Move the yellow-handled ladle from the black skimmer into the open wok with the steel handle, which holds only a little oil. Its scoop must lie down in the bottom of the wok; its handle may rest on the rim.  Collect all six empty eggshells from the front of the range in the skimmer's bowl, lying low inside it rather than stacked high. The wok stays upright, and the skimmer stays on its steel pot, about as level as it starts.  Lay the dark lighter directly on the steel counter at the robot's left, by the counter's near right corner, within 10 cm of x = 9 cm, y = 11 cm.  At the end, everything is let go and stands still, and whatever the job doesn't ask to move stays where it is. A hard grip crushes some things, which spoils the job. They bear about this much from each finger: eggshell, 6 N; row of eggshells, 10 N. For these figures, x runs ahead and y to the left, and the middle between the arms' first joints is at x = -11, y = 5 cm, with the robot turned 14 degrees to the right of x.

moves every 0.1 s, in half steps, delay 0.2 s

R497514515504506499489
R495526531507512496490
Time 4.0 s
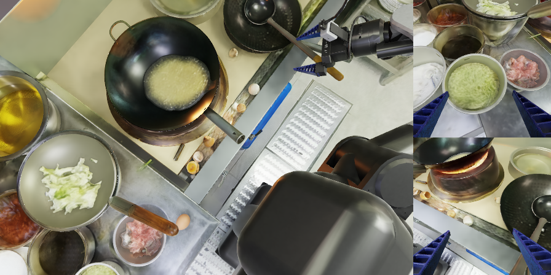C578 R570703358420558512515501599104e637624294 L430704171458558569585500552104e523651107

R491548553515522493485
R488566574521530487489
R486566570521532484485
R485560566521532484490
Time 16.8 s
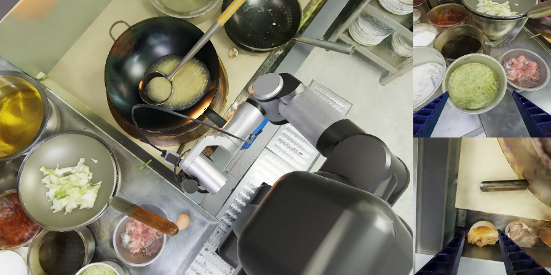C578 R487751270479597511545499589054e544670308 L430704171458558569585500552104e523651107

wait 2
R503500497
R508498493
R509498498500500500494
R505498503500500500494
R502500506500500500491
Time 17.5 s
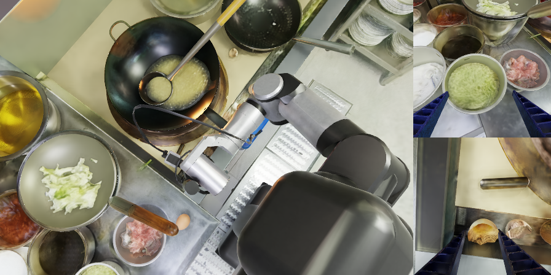C578 R488751270479597512545499589053e544670308 L430704171458558569585500552104e523651107

R501500502500500500494
hold
hold
R497496503
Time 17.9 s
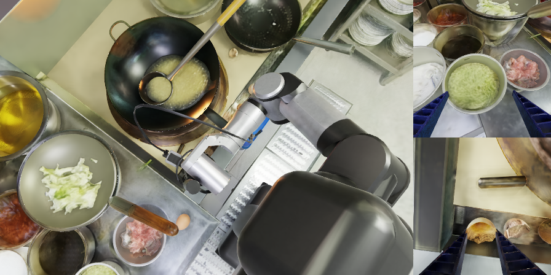C578 R488751270479597512545499589046e545670308 L430704171458558569585500552104e523651107

R494490502
R490474506
R484462509
R484450506
R490444504
R493458501
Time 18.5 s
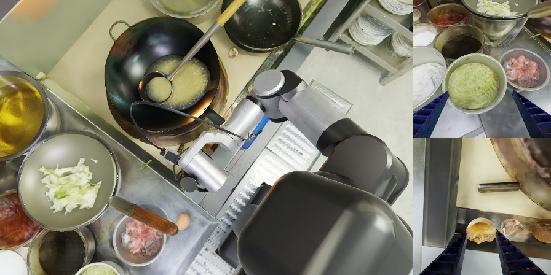C578 R487745271479597512545499589046e543667309 L430704171458558569585500552104e523651107

R494472500
R499486498
R497494500
hold
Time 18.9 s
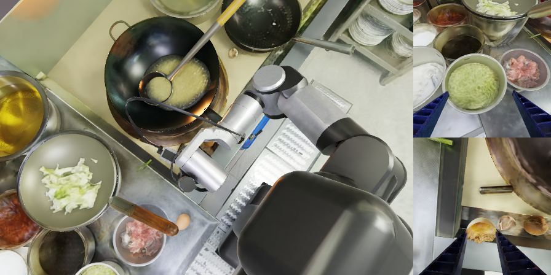C578 R486738271479597512545499590046e542664310 L430704171458558569585500552104e523651107

hold
R503480513497500503500
R508462528495502504500
R512430550495506507500
R518402567495508510500
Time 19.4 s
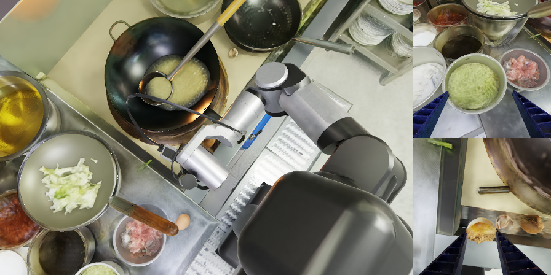C578 R487735273478597510545500589046e544662313 L430704171458558569585500552104e523651107

R514388580499512511500
R514386583501514510500
R518392591501514510500e566412543
R524400598502516509500e577410537
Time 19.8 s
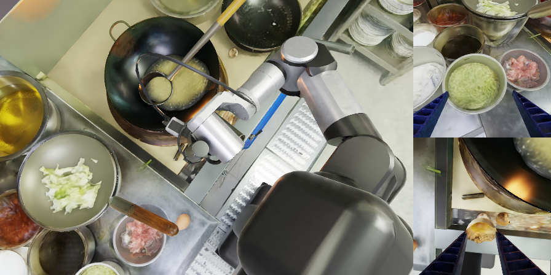C578 R491716288474596510552505586046e555651323 L430704171458558569585500552104e523651107

R542426607504518507500
R557450609502520509500
R577482608502518506500
R585500607505516506500
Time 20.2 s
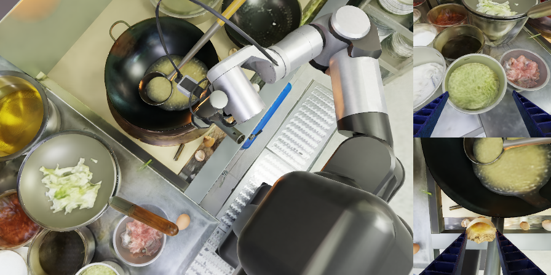C578 R499698309470594514561507579046e573634329 L430704171458558569585500552104e523651107

R593518605507516505500
R596524602510514505500
R598532601508514503500
R596538602510512502500
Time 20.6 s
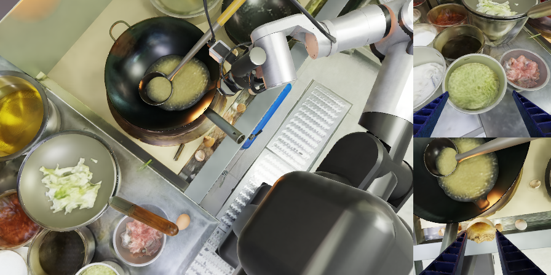C578 R516698331467592522570508571046e598620325 L430704171458558569585500552104e523651107

R591546609511512501500
R585548614513512502500
R574550619513512502500
R566552622514512501500
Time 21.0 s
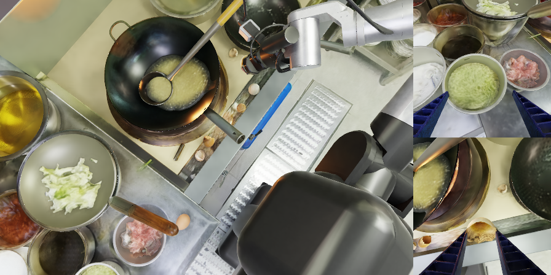C578 R534706353466589531575505566046e607605318 L430704171458558569585500552104e523651107

R551556626515512503500
R542558628517512501500
R529560628517510498500
R525562629519510497500e492624518
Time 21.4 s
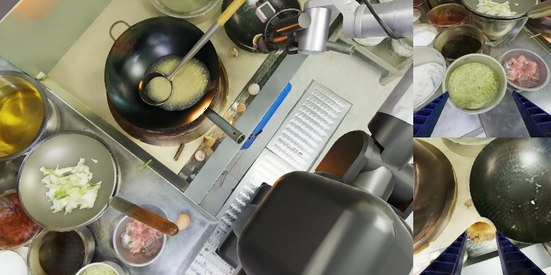C578 R545717379467584543579500561046e607614320 L430704171458558569585500552104e523651107

R515564627521508497500e481638511
R515568624524510497500
R503570611526508493500
R496570593526504491500
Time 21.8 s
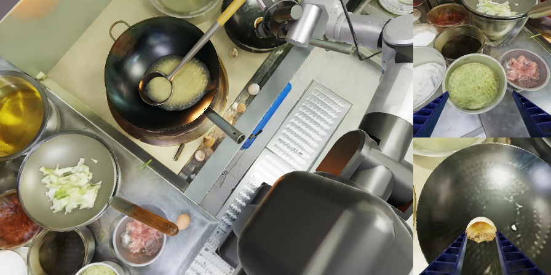C578 R549731405471577557582489556046e603638324 L430704171458558569585500552104e523651107

R497552561519502491512
R502534536512502492512
R502514517507502496507
R501504504
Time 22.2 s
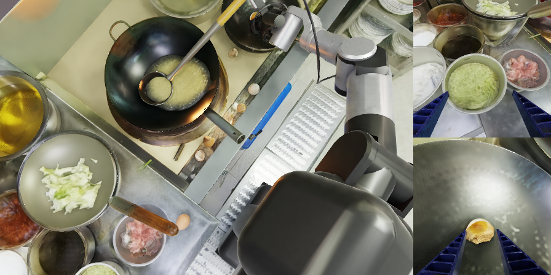C578 R548744421477569569582476552053e589657323 L430704171458558569585500552104e523651107

hold
hold
hold
hold
